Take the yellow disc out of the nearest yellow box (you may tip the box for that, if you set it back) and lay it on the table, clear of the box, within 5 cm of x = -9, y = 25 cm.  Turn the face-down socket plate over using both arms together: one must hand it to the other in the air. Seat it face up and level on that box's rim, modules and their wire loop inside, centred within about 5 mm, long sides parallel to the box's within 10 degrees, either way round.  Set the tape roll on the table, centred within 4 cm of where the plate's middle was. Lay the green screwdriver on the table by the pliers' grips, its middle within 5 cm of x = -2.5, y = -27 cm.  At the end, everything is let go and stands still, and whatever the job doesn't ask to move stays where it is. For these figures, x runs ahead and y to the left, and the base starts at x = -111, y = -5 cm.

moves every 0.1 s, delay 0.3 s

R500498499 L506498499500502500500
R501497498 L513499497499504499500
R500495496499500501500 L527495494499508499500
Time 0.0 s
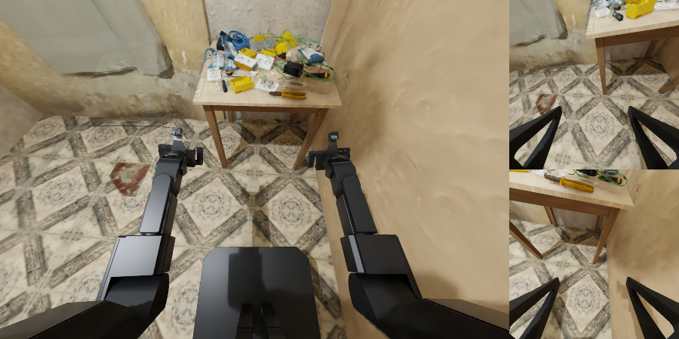C560 R572632350507555583599485502099e580607233 L435628349489553584599516503099e431606232

R500491495498500501500 L539493492498512499500
R499487494498500502500 L554491488498517498500
R500486493498500502500 L561492485497519497500
R501484490498501502500 L564491484496520497500
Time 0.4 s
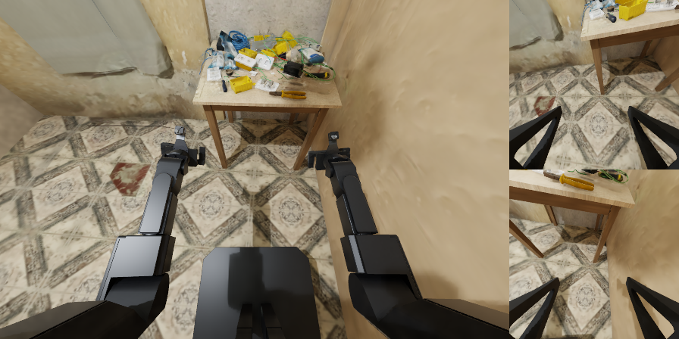C560 R572632349507557582599485502099e580607233 L440626349494554584599516496099e431606232

R501483488497501503500 L565490484497520497500
R501480486496501503500 L565488486498520497500
R501478486496501503500 L567487487497520497500
R500476486497501503500 L568484489498519497500
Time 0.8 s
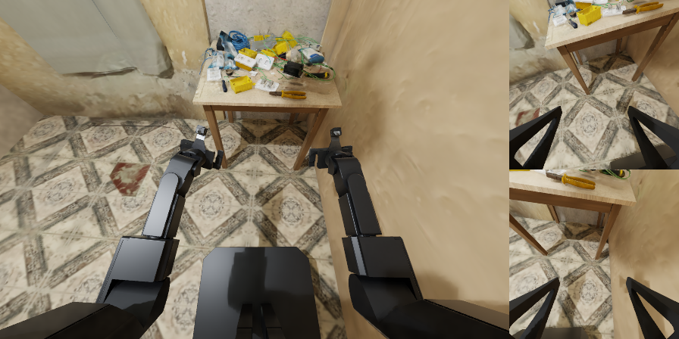C560 R571627346505562578599489502099e580607232 L462623345517558580595514470099e432606233

R500477485497501503500 L569479492499520496500
R500478487497501503500 L568480490499520495500
R500480488497501503500 L566482491499519496500
R500482490498501503500 L566486489497520497500
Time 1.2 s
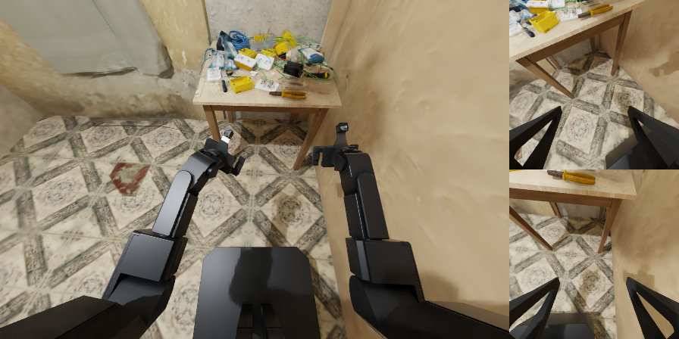C560 R570621341503568573600494502099e580607231 L486621339538562569583510445099e434606237

R501483492499501502500 L567487489496520497500
R501486494499501502500 L557491491497517498500
R500487495 L549493492497514498500
R501490496500501501500 L535497493497510499500
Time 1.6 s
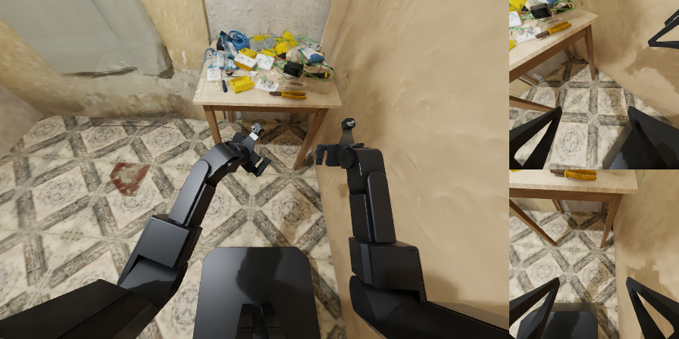C560 R570615336501573568600498502099e580607230 L510614335558561554566505425099e440606246

R501492497 L526497495498507499500
R501495499 L515499497498504499500
R501496500 L509500498e500497507
R501497500 L507499498e499497506
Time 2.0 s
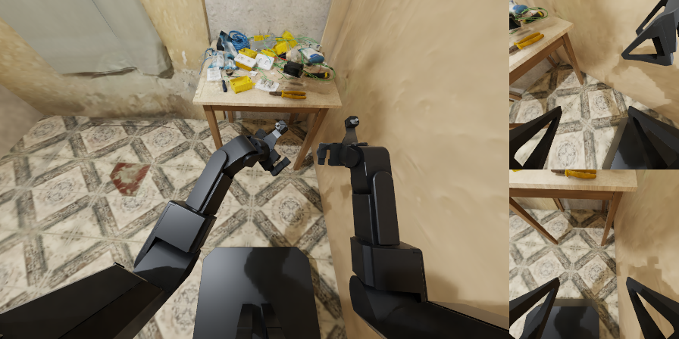C560 R569612334500575566600499501099e580607230 L525611332567561543552502415099e446604254

R501497500 L505500499
R500497500
hold
hold
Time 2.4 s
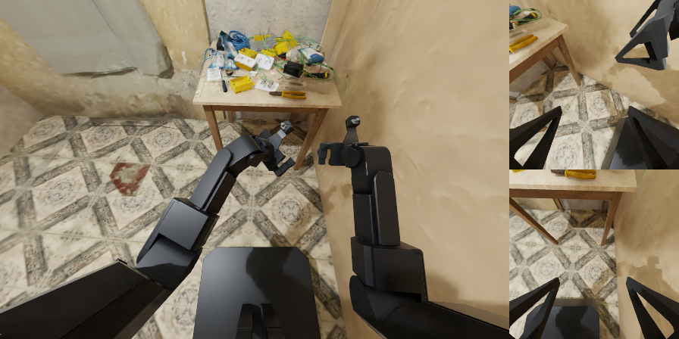C560 R570611334500575567600499501099e580607230 L528611331568561540550501414099e447604256

hold
hold
hold
hold
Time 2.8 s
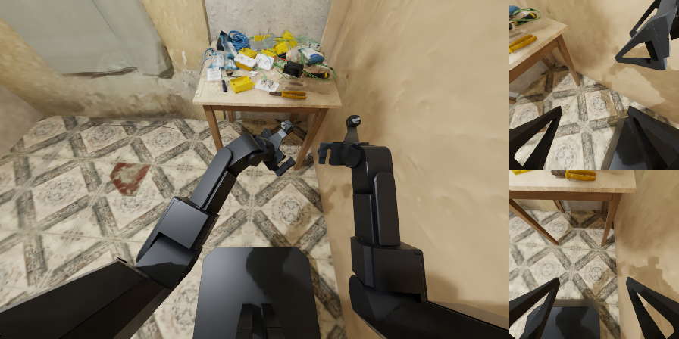C560 R569611334500574567600500501099e580607230 L529611331568561540550501413099e447603256

hold
B505502500
B509503500
B514505500
B518506500
B519507500
B519508500
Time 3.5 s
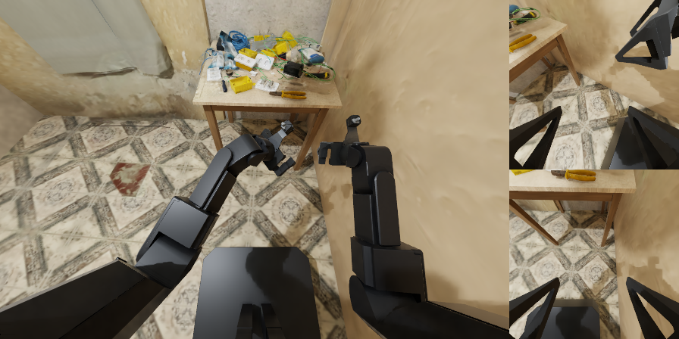C560 R570613333500574567600500501099e580609229 L529613331568561540550501413099e447605255

B519508500
B519508500
B519508500
B519508500
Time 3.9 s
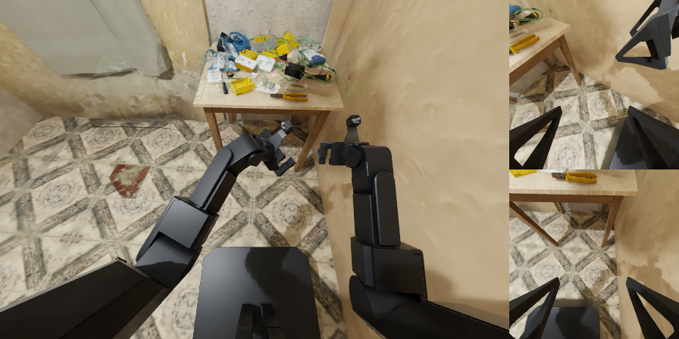C560 R566612334500574567600500501099e577609230 L526613332568561540550501413099e443605257

B519508500
B519508500
B519508500
B519508500
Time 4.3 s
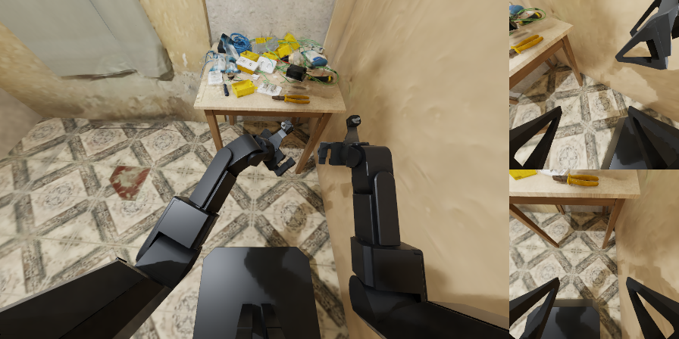C560 R566614334500574567600500500099e576610230 L525614332569561539549501413099e442606257

B519508500
B519508500
B520508500
B520508500
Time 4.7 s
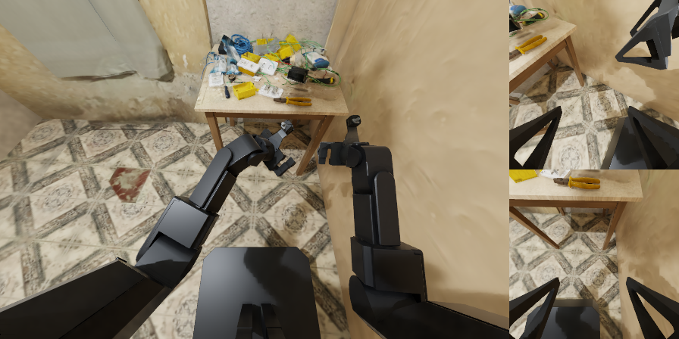C560 R567611335500574567600500501099e577607231 L526611332568561540550501413099e444603257

B520508500
B519508500
B519508500
B519508500
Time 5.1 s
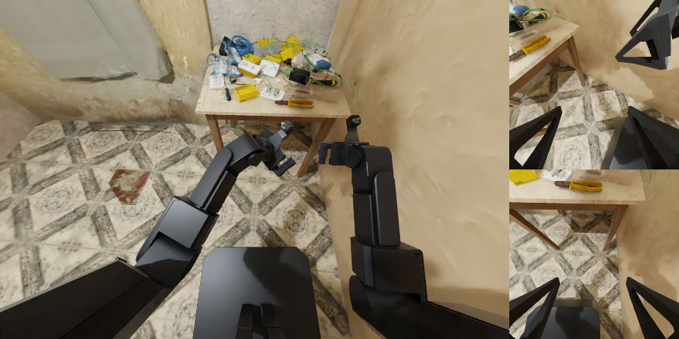C560 R569612334500574567600500500099e578608230 L528612332569561539549501413099e445604257

B519508500
B519508500
B519508500
B519508500
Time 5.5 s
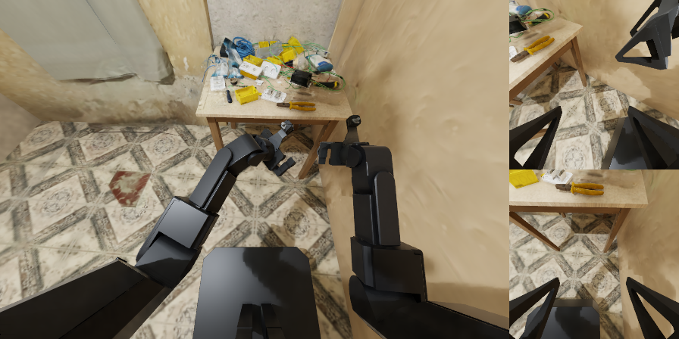C560 R569611337500574567600500500099e579608233 L529612334568561539549501413099e446604259

B519508500
B519508500
B519508500
B519508500
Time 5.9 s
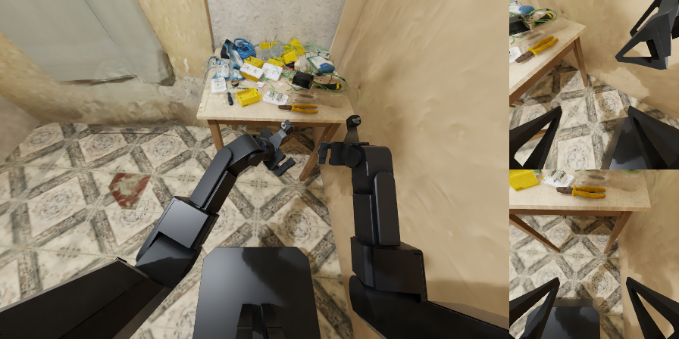C560 R570616335500574567600500500099e579613231 L529617333569561539549501413099e446609258

B519508500
B519508501
B519508500
B519508500
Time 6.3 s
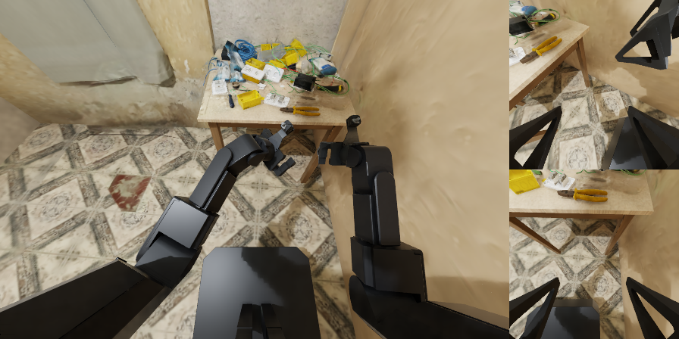C559 R568611337499574567600500502099e580607234 L527611334568561540551501414099e446604258

B520508500
B520508500
B520508500
B519508500
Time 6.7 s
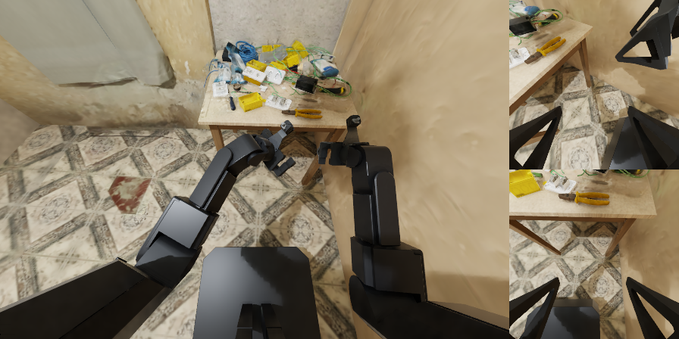C560 R570609334499574567600500501099e581606230 L529610331568561540550501414099e447602256

B519508500
B519508500
B519508500
B519508500
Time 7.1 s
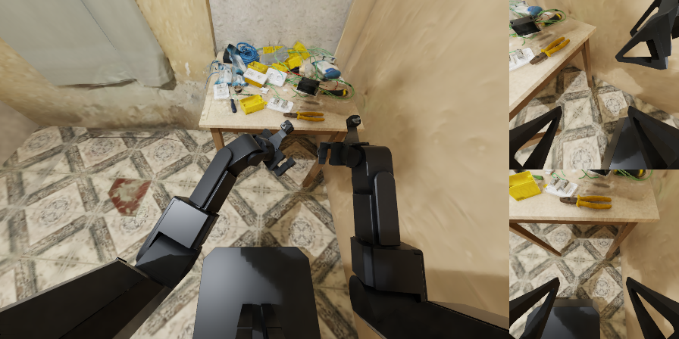C560 R573607333500574567600500501099e583604229 L532608331568561540550501413099e450600256

B519508500
B519508500
B519508500
B519508500
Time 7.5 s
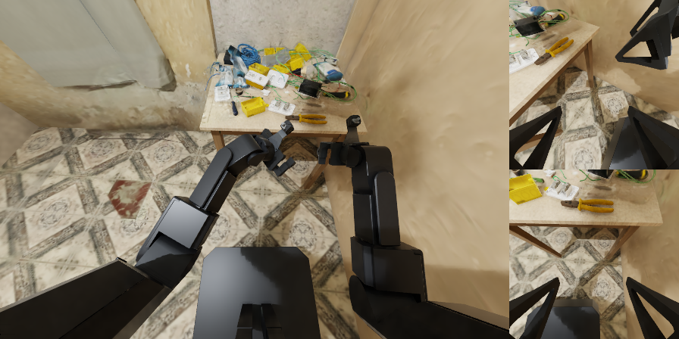C560 R567609332501574567600500499099e576605228 L526609330569561539549501413099e443602255

B519508500
B519508500
B519508500
B519508500
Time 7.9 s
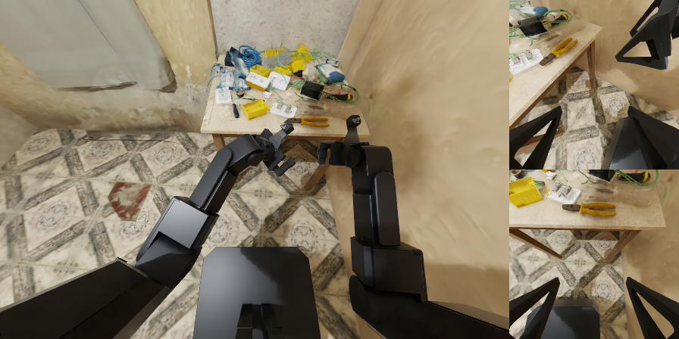C560 R573609332500574567600500500099e583605228 L532609330568561539549501413099e450602255

B519508500
B519508500
B520508500
B520508500
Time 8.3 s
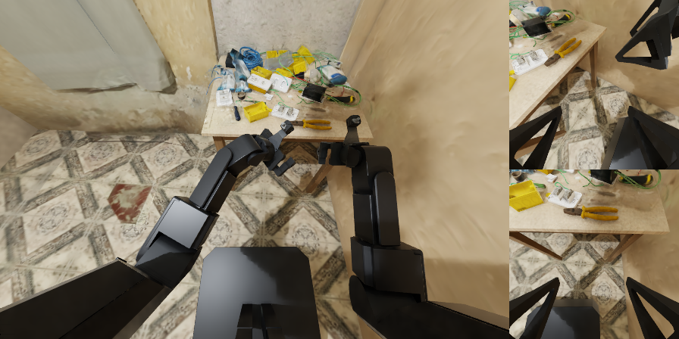C560 R570614335500574567600500500099e579610231 L529614333569561539549501413099e446606258

B520508500
B519508500
B519508500
B519508501
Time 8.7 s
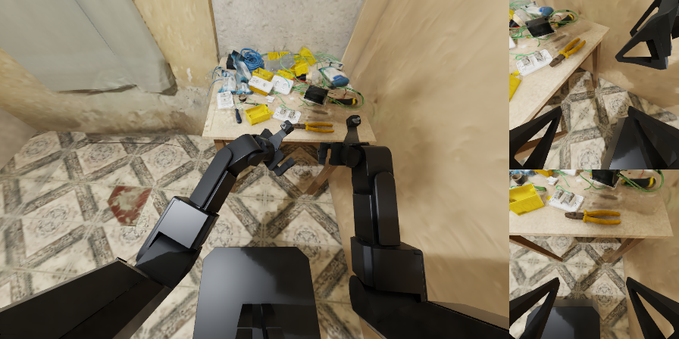C559 R572612337500574567600500500099e582608233 L531612334568561539549501413099e448604259

B519507500
B519507500
B519508500
B519508500
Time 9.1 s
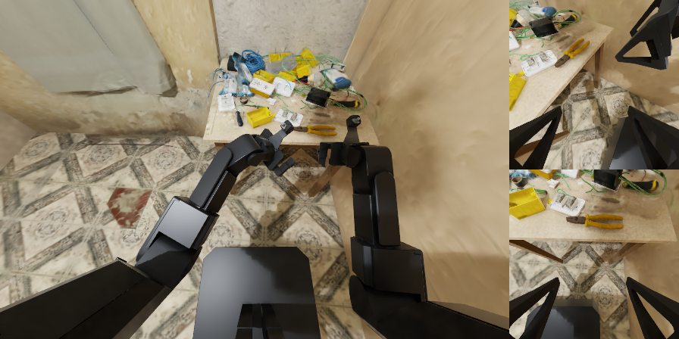C560 R568613333500574567600500501099e578609230 L527613331568561540550501413099e445605256

B519508500
B519508500
B519508500
B519508500
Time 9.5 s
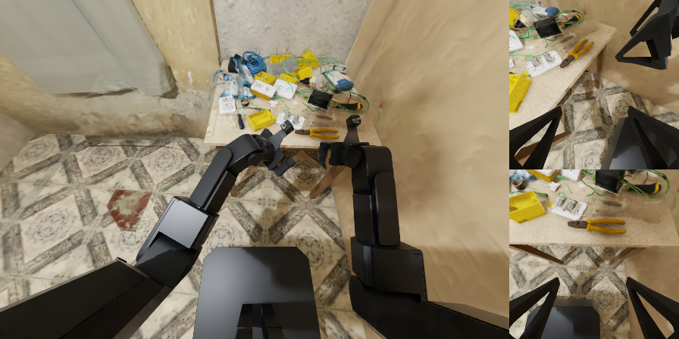C559 R570608330500574567600500500099e580604226 L529608328568561539550501413099e447600253

B519508500
B519508500
B520508500
B520508500
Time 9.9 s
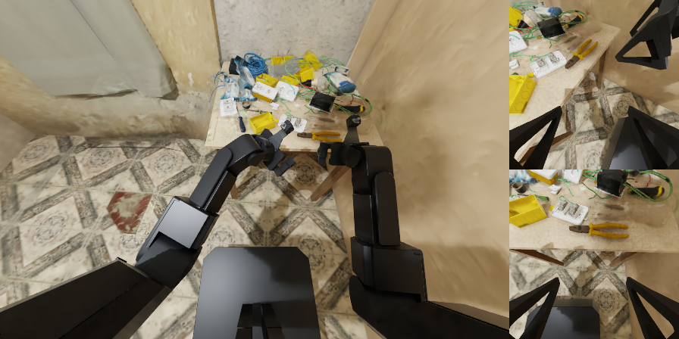C559 R570612336500574567600500501099e581608232 L530612333568561540550501413099e447604258

B520508501
B519508500
B519508500
B519508500
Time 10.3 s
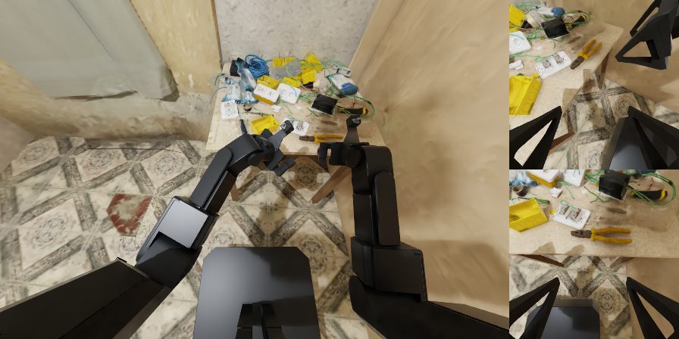C559 R571612333500574567600500500099e581608229 L530612331568561539549501413099e448604256

B519508500
B519508500
B519508500
B519508500
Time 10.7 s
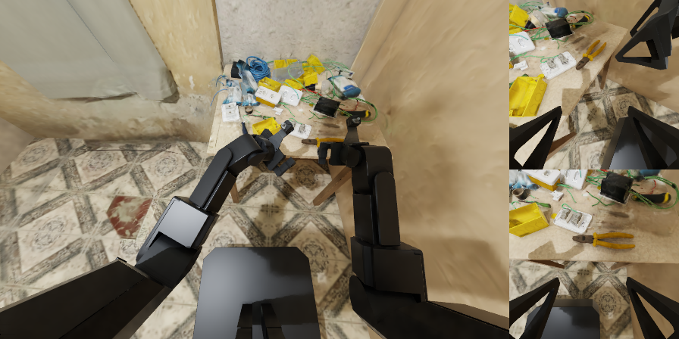C560 R569611335500574567600500500099e579607231 L528611332568561539549501413099e446603257

B519508500
B519508500
B519508500
B519508500
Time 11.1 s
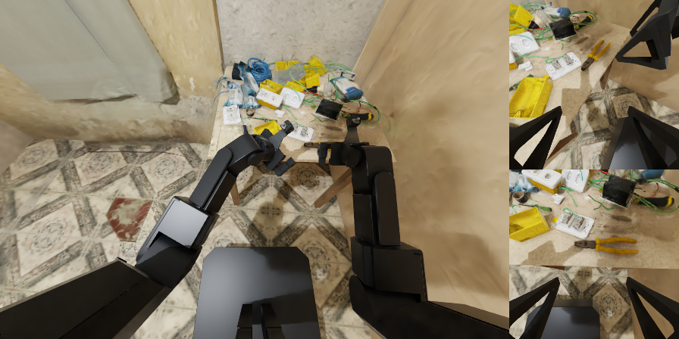C559 R567610336499574567600500501099e578606232 L526610333568561540550501413099e444602257

B519508500
B519508500
B519508500
B519508500
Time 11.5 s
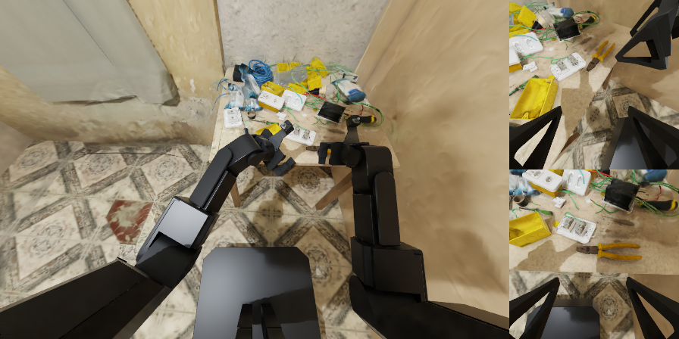C559 R570614339500574567600500500099e579610235 L529614337569561539549501413099e446606262

B520508500
B520508500
B520508500
B519508500
